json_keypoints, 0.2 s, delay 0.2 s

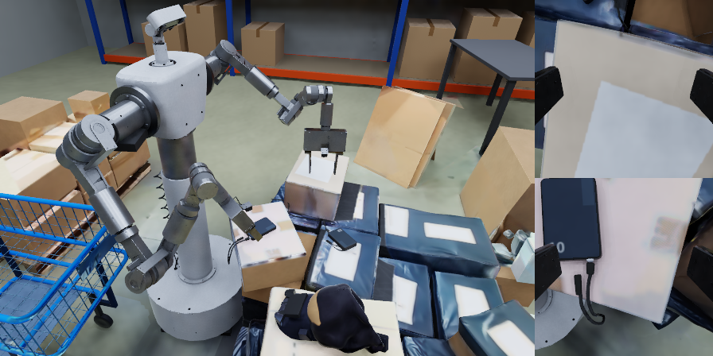R 389 -192 350, 33 35 -87, 77 -64 4, 94. L 544 211 375, 6 -19 -98, -97 -26 -1, 94. Camera 744 -1008 1167, -28 78 -56, 94 34 0
{"right": {"points": [348.6, -234.5, 454.7, 345.0, -156.0, 347.6, 432.6, -228.6, 351.9]}, "left": {"points": [537.0, 233.0, 492.6, 488.9, 195.8, 374.5, 599.0, 225.3, 375.3]}}

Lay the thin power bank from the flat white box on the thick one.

{"right": {"points": [341.4, -164.1, 436.8, 333.6, -76.2, 337.5, 427.4, -140.7, 338.3]}, "left": {"points": [530.3, 243.0, 492.6, 480.5, 206.9, 374.9, 591.8, 231.6, 375.5]}}
